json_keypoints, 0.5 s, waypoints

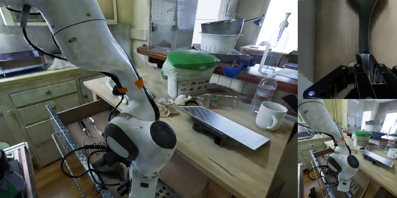R 349 -236 -158, -7 34 -94, 100 6 -5, 18. Camera 169 -529 389, 59 66 -46, 76 -65 2
{"arm": {"points": [356.8, -276.5, -45.3, 329.9, -236.8, -156.9, 367.4, -234.5, -158.8]}}

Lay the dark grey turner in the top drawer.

{"arm": {"points": [357.7, -277.4, -46.9, 323.1, -238.2, -158.2, 376.4, -234.8, -160.7]}}
